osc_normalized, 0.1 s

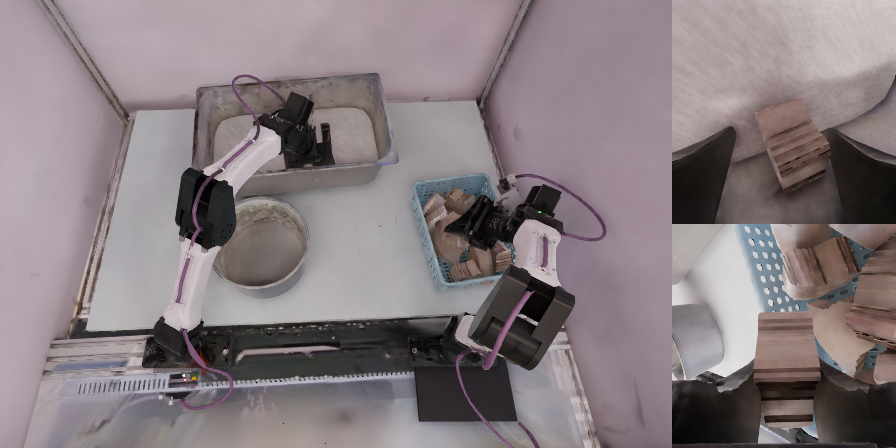R 261 -323 122, 57 47 -67, -17 -74 -65, 36. L 485 13 83, 41 -34 -85, -3 -93 36, 84. Camera -158 -29 966, 46 -1 -89, -1 -100 1

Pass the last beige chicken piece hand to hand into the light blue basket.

[-0.001, -0.001, -0.073, 0.000, -0.004, 0.001, 0.38, 0.000, 0.000, 0.000, 0.000, 0.000, 0.000, -1.00]
